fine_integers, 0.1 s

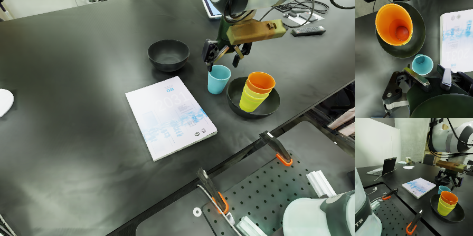R 472 -94 103, -1 0 -100, 20 98 0, 89. Camera 132 261 473, 50 -29 -82, -47 -88 2
47203,-9439,10340,-3130,-31187,1,8900

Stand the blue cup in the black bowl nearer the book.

48168,-9610,7570,-3130,-31198,-4,8896
